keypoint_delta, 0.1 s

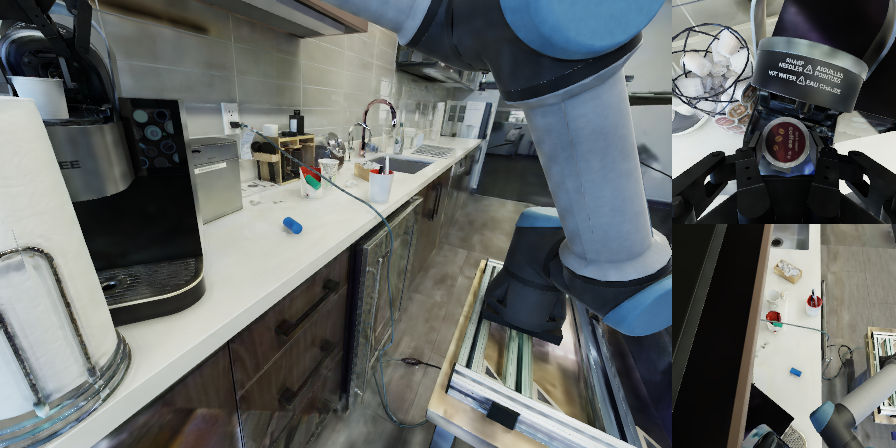R -358 -21 375, -32 87 39, 77 0 64, 45. Camera 334, 2 40 92, 100 -5 0

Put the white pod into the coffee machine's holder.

R501517501529500524469500474
